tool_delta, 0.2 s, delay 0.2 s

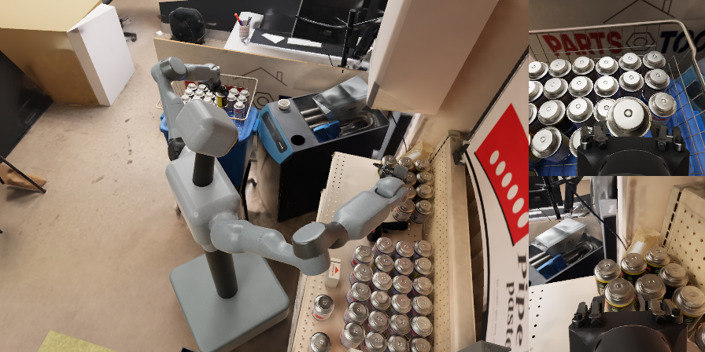R 511 1117 852, 34 62 71, 90 0 -44, 52. L -252 1372 1631, 8 87 48, 97 4 -22, 65. Camera 1267, 0 80 60, 100 0 0

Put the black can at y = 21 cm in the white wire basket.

R495499548501501500516 L453500563504493494459
